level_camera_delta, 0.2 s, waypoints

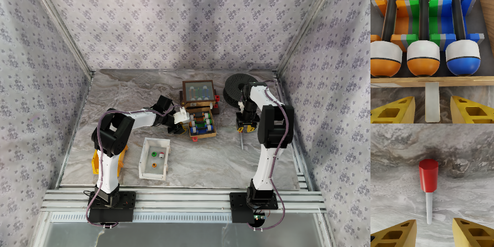R 291 895 463, 0 96 -29, 100 0 0, 31. L -10 920 498, 70 71 9, 14 -1 -99, 30. Camera 952, 0 87 49, 100 0 0

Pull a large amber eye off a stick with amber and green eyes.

R470500510506477504501 L480480490500499500501
